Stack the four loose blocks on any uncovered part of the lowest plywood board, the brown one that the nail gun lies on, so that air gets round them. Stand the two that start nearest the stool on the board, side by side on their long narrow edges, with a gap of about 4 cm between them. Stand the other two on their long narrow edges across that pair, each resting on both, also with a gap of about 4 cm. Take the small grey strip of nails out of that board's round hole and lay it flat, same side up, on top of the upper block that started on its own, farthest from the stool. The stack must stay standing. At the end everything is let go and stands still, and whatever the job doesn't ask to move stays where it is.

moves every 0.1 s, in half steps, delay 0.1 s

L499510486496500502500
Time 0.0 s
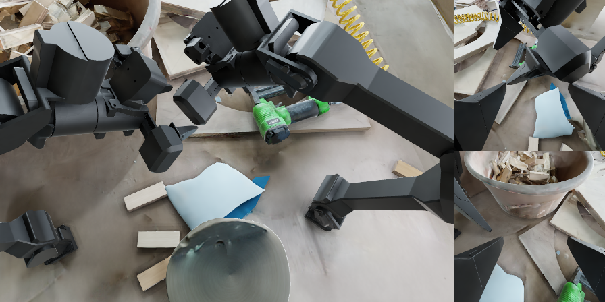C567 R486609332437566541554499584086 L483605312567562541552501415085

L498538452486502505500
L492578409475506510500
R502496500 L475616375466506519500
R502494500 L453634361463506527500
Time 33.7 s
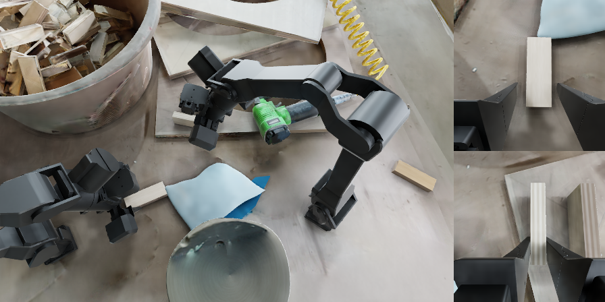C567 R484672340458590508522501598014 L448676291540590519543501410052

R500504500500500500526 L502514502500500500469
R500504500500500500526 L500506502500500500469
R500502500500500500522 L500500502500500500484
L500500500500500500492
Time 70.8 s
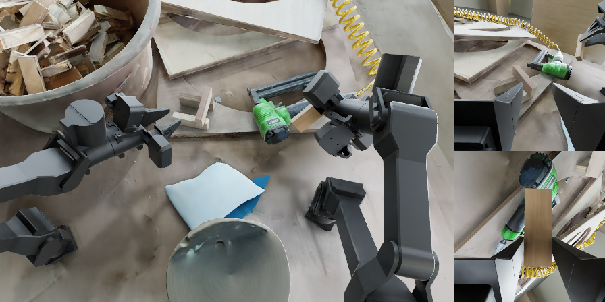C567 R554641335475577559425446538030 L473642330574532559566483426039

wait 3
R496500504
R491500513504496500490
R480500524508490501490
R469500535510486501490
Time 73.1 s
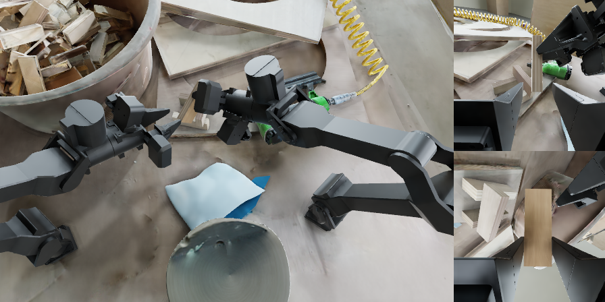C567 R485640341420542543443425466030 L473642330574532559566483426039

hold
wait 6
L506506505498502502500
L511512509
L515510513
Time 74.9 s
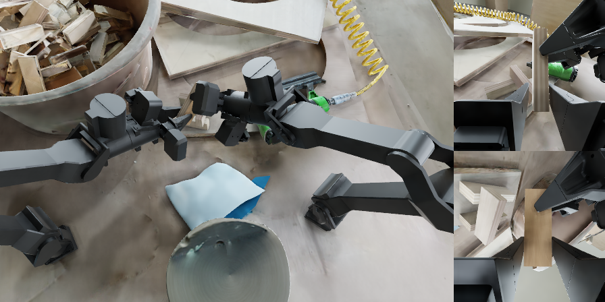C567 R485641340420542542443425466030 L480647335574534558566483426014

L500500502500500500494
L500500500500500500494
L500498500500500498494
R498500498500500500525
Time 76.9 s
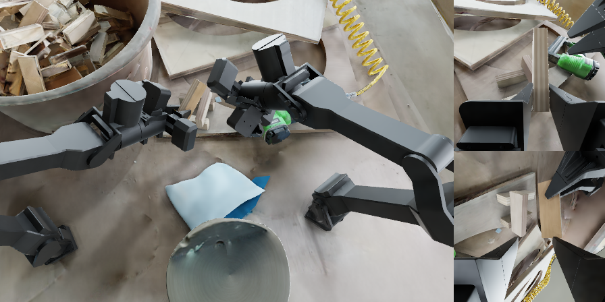C567 R498643344435565539433426513046 L478650339557554562579483441014

R510516521472518493500 L497506506491492509490
R510516521472518493500 L497506508491492509490
R508518523472518495500 L497506508491492507490
R506518523472518495500 L499504506491492507490
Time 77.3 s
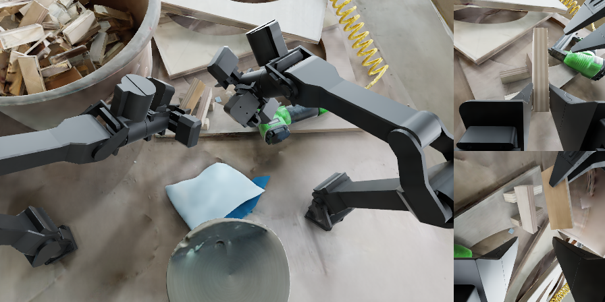C567 R500646349443575534433434535046 L478651340551561561583484446014

R504520520472518493500 L497506506491492507490
R504520520474516494500 L497504508491490507490
R502520518474516496500 L497506508491490507490
R500520518476516496500 L497504508491492509490
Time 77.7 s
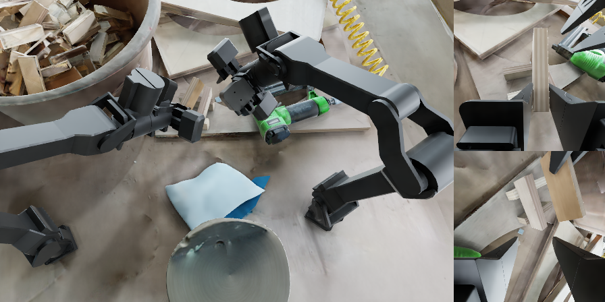C567 R501651353450583525436445554046 L477652341544567560587485453014

R499524516476514494500 L497506506493492509490
R499524516478512494500 L495506506493492507490
R499524516478514496500 L497506506491492507490
R497522516478514496500 L497504508491492507490
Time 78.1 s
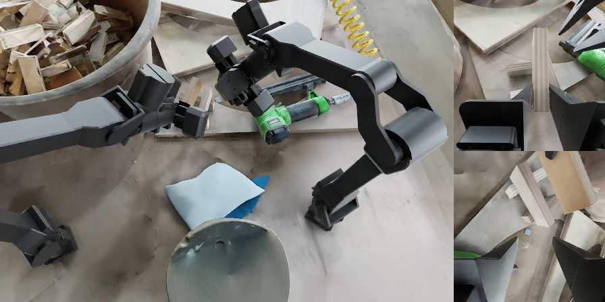C567 R500655355455588517440456566046 L477653342538572558590488457014

R495522516480514496500 L495504508491490507490
R495522516480512496500 L497504506491490507490
R495522516480512496500 L497504506493492509490
R495514510488508497500 L498502504495496506490
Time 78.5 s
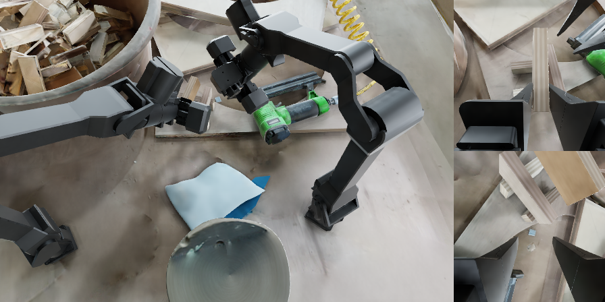C567 R500660359460591507446470578046 L476654344529578555593491464014

R497514508488508497500 L498504504496496504490
R497516508486508497500 L500504504493494505490
R497516510488508497500 L500504504495494506490
R497512508488508499500 L498504504495494506490
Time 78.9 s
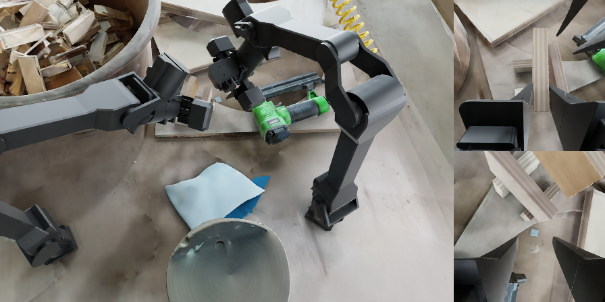C567 R499663360462592503449477583046 L476654344525581554594492467014

R495514508488506499500 L498504504496496504490
R497512508490506497500 L498502504496496504490
R499510508492506497500 L500502502496496504490
R497508506492506499500 L500502502496496504490
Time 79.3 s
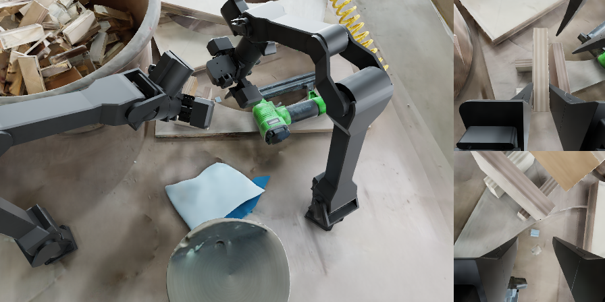C567 R499665362463593498453484587046 L476655345521583552595494470014

R497510506492504499500 L498502504
R497508506492504497500 L498502504498498504490
R498508504492504497500
R498506504494504499500 L500502502498496502490
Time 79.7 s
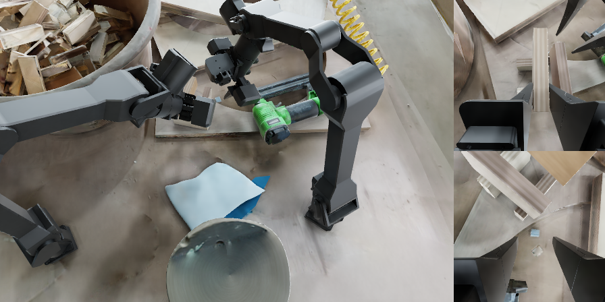C567 R498667363464593493456490589046 L475655345518585550596496472014

R497508506494504499500 L500504502498496502490
R497508506494504497500 L500502502498496504490
R498506504494504497500 L500500502
R497506506494504499500 L500500502498498502490
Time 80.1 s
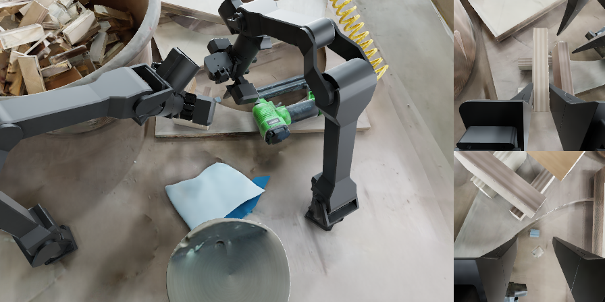C567 R498668364465593490459494591046 L475656346516586549597497474014

R497506506494504499500 L500502502496498502490
R498508504494504499500 L500502502496498502490
R500508504494504497500 L500502504498496504490
R500506504
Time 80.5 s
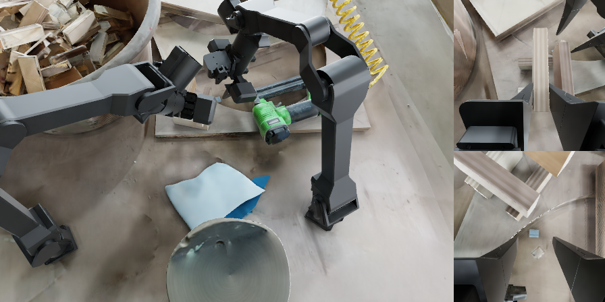C567 R498670365465593487461498592046 L475656346514587548597498475014

hold
hold
hold
hold
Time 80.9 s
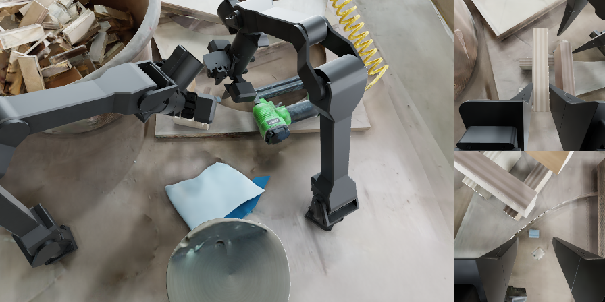C567 R498670365466593486462499592046 L475656346513587548597499476014

R496510500498502500483 L494508499498500500490
R494520497498504500483 L488518499496500500490
R492524497 L484522499
R494524495498502500506 L488520499498500502490
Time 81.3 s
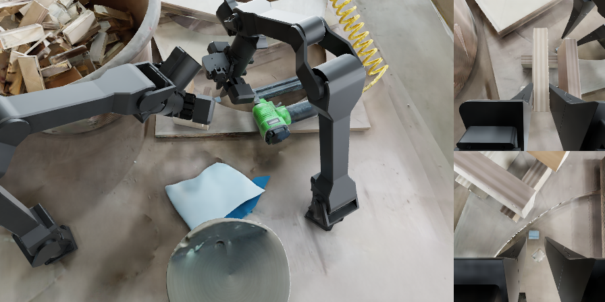C567 R497673365466593487463500593027 L474658346513588546597498477014

R494524495 L492518499
R494524497 L496518502
R494522497 L498516500
R494520497 L500514500
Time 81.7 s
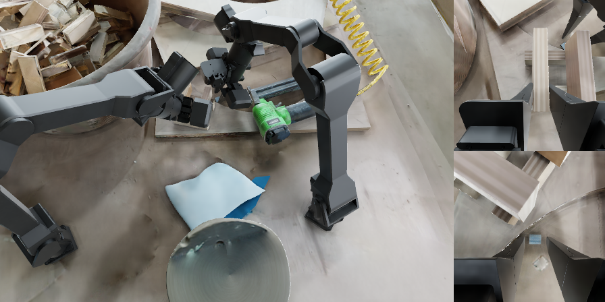C567 R496678364466593486464500593029 L472662346512588546597499477014

R496516498 L500506500
R496514498
R498508498500500500479 L498504498498500500526
R498504498500500500479 L498504498498500500526
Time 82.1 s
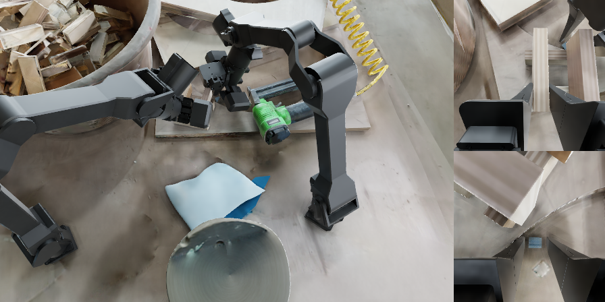C567 R495680364465593486464500593017 L472663346512588546597498477017

R500504498498500500491 L498504498498500500521
R500504498498500500495
R500504498500500500495 L500494498
R500502498500500500495 L501486494
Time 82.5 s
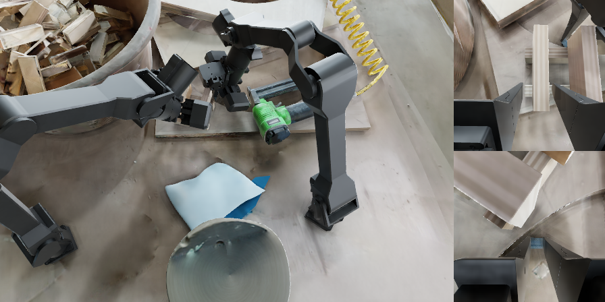C567 R495680364465593486464500593013 L472663346512588545597498477039

R504490500 L499482492
R508482501 L497484490
R510474503 L497484492
R506470505 L497486490
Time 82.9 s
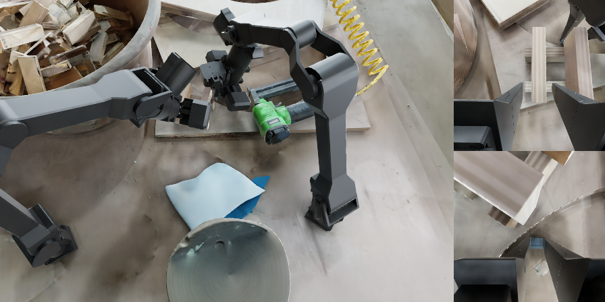C567 R496677364465593485464501593013 L472660344513588545597498476039

R501468506 L495486487
R501468506 L495488487
R499468506 L495488487
R495468506500502500490 L493490485
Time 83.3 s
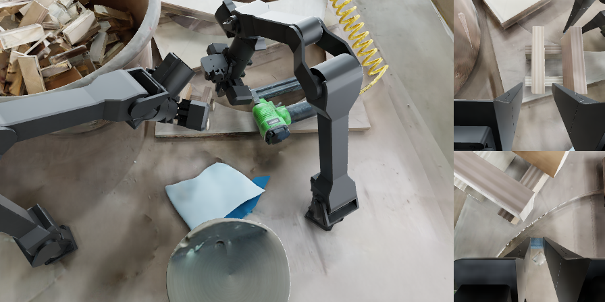C567 R496673365465593486464501593013 L471658342513588545597498476039

R493470505 L493488485
R491470505 L493490485
R491470505500504500490 L493492485
R489470507 L493494485
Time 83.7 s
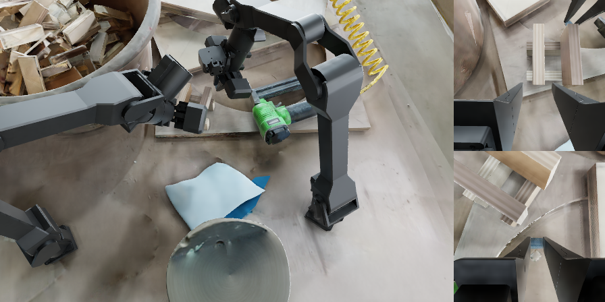C567 R495667366465593486465501594013 L470656339513588545597498476039

R489472507 L491494485
R489470507 L491494485
R489472507502504502490 L489494485
R489474505 L489494485
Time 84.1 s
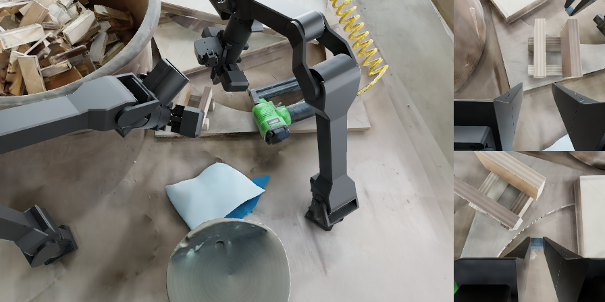C567 R493661367465593487467501594013 L468654335513588545597498476039

R486474503500506502490 L489494487
R484472499500508500490 L487498485
R482478494500512500490 L487498487
R481478490500514502490 L487496487
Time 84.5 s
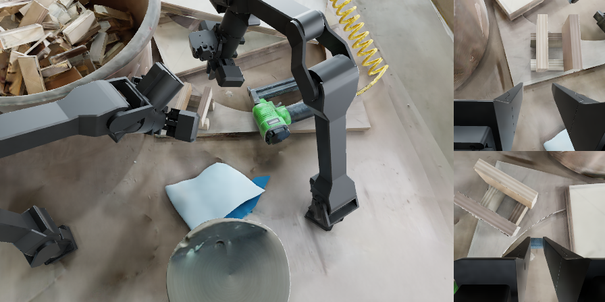C567 R490657367465593488471501596013 L466653333513588545597498476039

R479482488502514502490 L487498487
R479486484500516500490 L487498487
R480490482500518500490 L487498487
R480492482500518502490 L487498485
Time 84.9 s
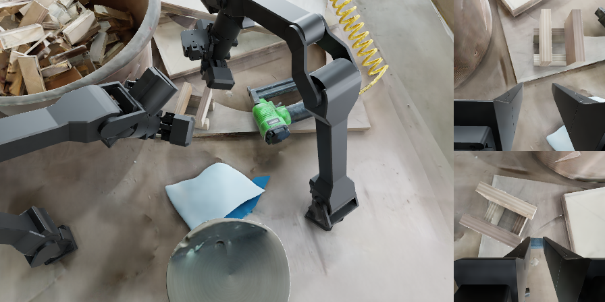C567 R486655364464593492481501598013 L464653330513588546597498476039

R482494482500516502490 L487498487
R480492480500516502490 L487498487
R480492480500518500490 L487498487
R482494482500518500490 L487498487
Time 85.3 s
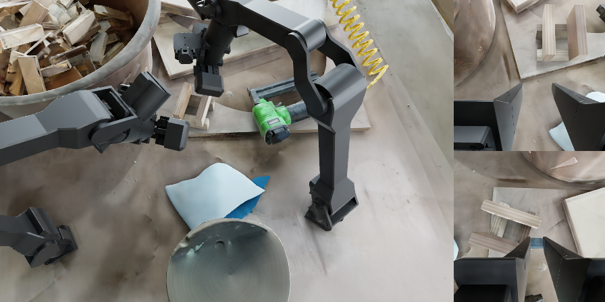C567 R482654360463593497495501600013 L461652327513588546597498476039

R489496489500510502490 L493500493
R489496489500508502490 L493500493
R487496487500510500490 L491500491
R487494487500510500490 L493498491
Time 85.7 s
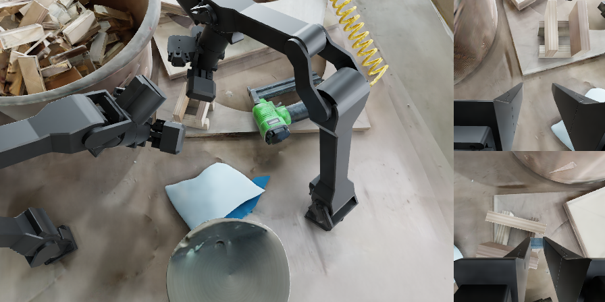C567 R479653357463593500502501600013 L459652326513588546597498476039

R489494489500510502490 L493500491
R491494491500510502490 L493500491
R489494491502510500490 L493498493
R491496491500508500490 L492498495
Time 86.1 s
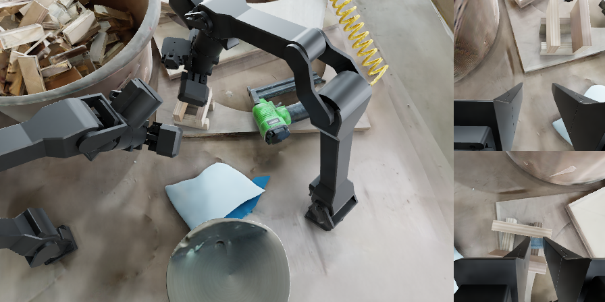C567 R477653356463593502508501600013 L458652324513588546597498476039

R491498491500506500490 L495500493
R493496491500506502490 L494500495
R495496493500508502490 L496500496
R495496493500506500490 L496500496
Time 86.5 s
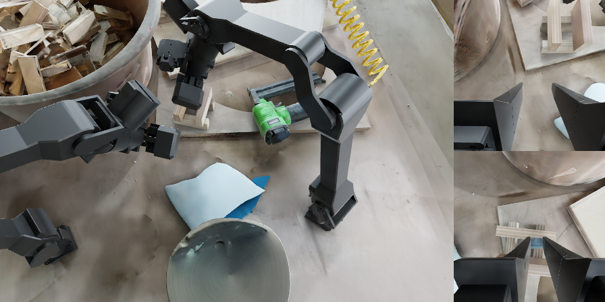C567 R476652354463593504513501599013 L457652323513588546597498476039

R495496493500506500490 L494500495
R495496493 L494498495
R492496495500506502490 L494500495
R492496495 L496500496
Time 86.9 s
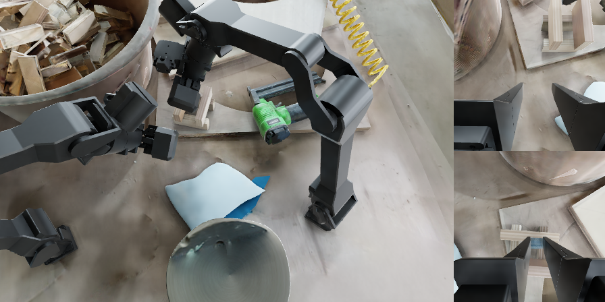C567 R474652353464593505516501599013 L456652322513588546597498476039

R494494495502506500490 L496500496
R495496493500506500490 L496500496
R495496493500506502490 L496500496
R493496493500506502490 L496498496
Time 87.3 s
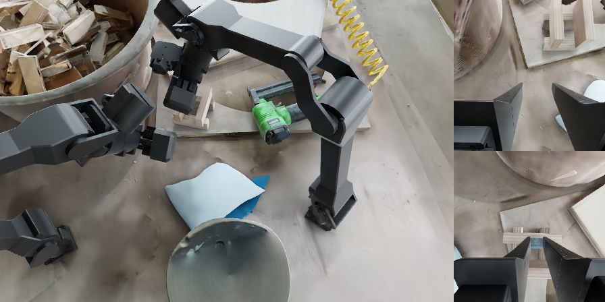C567 R473652351464593507521501598013 L455652321513588546597498476039

R494496495 L496500498
R496496498
hold
hold
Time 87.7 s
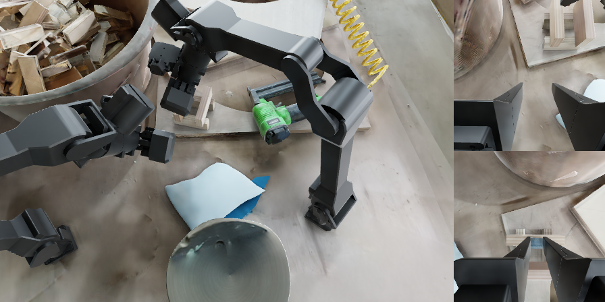C567 R472652351464593508523501597013 L455651321513588546597498476039

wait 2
R502508500
R502518498502502500490
R500522498
R500520500
R500516500
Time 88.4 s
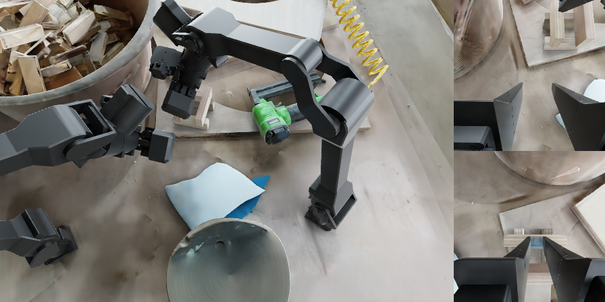C567 R473655351464593509523499597013 L455651321513588546597498477039

R500514500
R500508500
hold
R500500500500500500519
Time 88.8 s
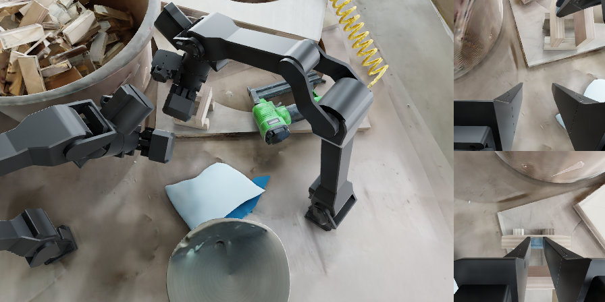C567 R473657351464593509523500597013 L455651321513588546597498477039

R500500500500500500519
R500500500500500500517
hold
R500490500500500500517
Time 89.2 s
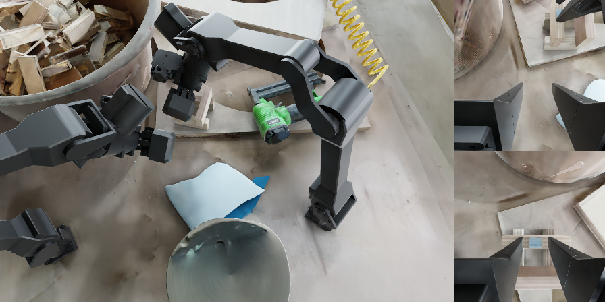C567 R473657351464593509523500597031 L455651321513588546597498477039

R502478498500500500519
R502470498500500500508
R502470500
R504472500
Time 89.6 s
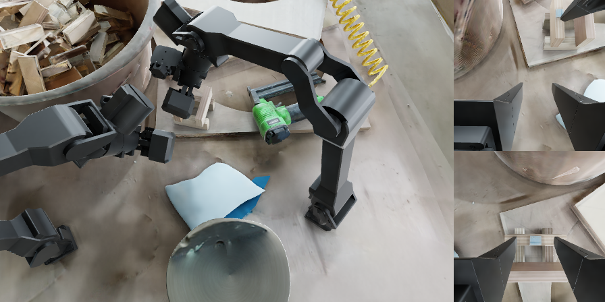C567 R473652351464593509523500597049 L455651321513588546597498477039

R504474498
R504474498
R506474499
R506472499
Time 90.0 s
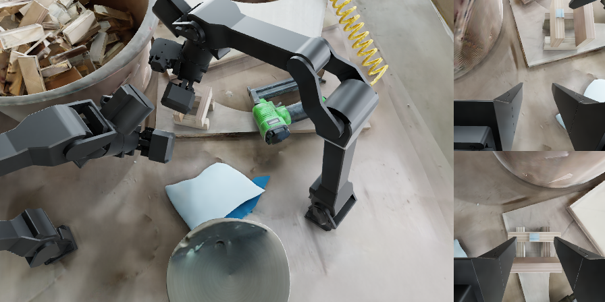C567 R474648350464593509524500597049 L455651321513588546597498477039

R504472498
R504474498
R504474498
R504484498
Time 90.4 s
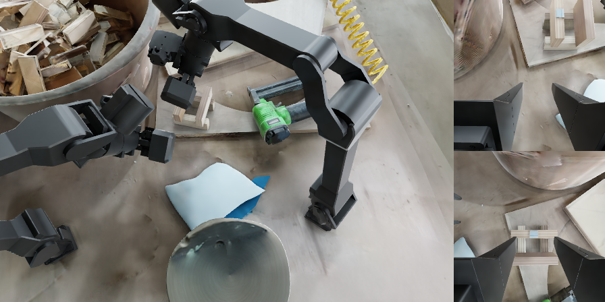C567 R475642350464593509524500597049 L455651321513588546597498477039

R502492500
hold
hold
hold
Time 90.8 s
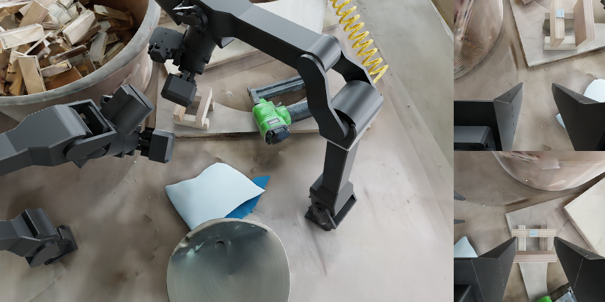C567 R475641350464593509524500597049 L455651321513588546597498477039

hold
hold
hold
hold
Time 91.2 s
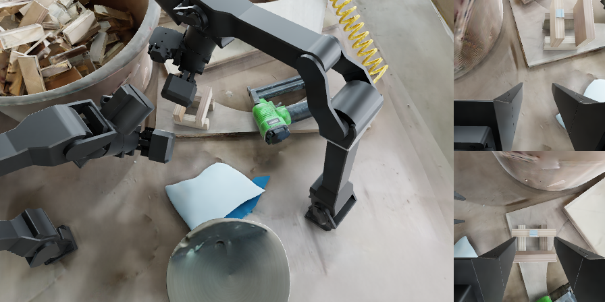C567 R475641350464593509524500597049 L455651321513588546597498477039

hold
hold
hold
hold
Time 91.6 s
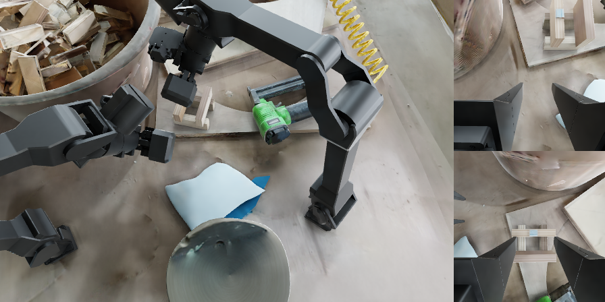C567 R475641350464593509524500597049 L455651321513588546597498477039

hold
hold
hold
hold
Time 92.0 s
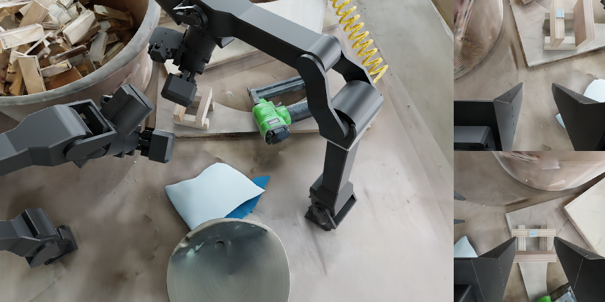C567 R475641350464593509524500597049 L455651321513588546597498477039

done
